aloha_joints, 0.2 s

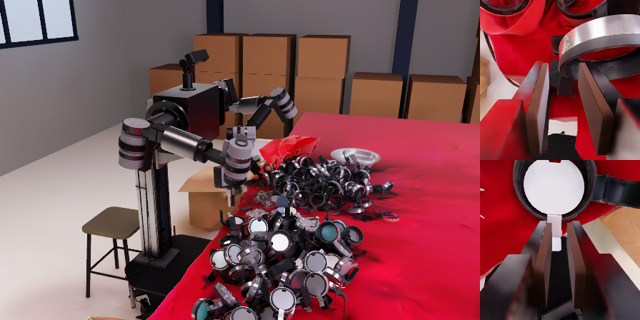R joints -13 88 7 -111 78 110 135, 279 -191 83, 9 -15 -99, -48 -87 9, 9. L joints -15 115 26 -93 74 -101 25, 267 192 79, 20 65 -73, 74 -59 -32, 17. Camera 856 -1677 856, -32 88 -34, 94 34 0
[-0.257, 2.001, 0.459, -1.623, 1.293, -1.757, 0.434, 0.23, -0.227, 1.531, 0.114, -1.938, 1.356, 1.914, 2.358, 0.12]

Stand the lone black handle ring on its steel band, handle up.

[-0.234, 1.997, 0.484, -1.622, 1.305, -1.749, 0.426, 0.30, -0.227, 1.531, 0.114, -1.938, 1.356, 1.914, 2.358, 0.12]
